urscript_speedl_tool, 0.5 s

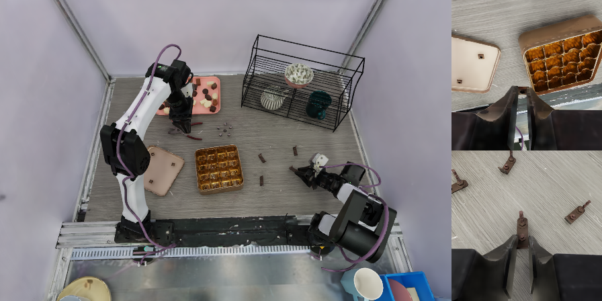R 276 894 361, -71 33 62, 63 -10 77, 14. L -148 768 481, 17 99 3, 98 -16 -6, 12. Camera 939, -1 89 45, 100 1 0

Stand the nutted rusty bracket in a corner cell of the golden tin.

speedl(in_tool([0.061, -0.016, 0.054, -0.09, -0.31, 0.10]), a=5) # right
rq_move(255) # right
speedl(in_tool([0.000, 0.000, 0.000, 0.00, 0.00, 0.00]), a=5) # left
rq_move(255) # left
